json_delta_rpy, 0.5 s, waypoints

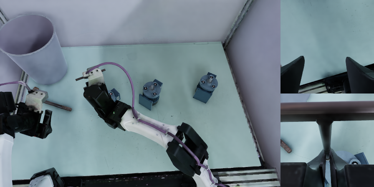R 373 174 182, 82 44 -36, 46 -89 -3, 7. L 199 355 175, 48 -12 -87, -25 -97 0, 70. Camera -41 -21 926, 47 0 -88, 4 -100 2

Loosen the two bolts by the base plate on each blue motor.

{"right": {"position": {"x": 3.8, "y": -6.8, "z": -11.5}, "rotation": {"roll": -1.4, "pitch": -0.4, "yaw": -3.2}, "grip": 0.00}, "left": {"position": {"x": -0.2, "y": 0.0, "z": -0.1}, "grip": 0.78}}
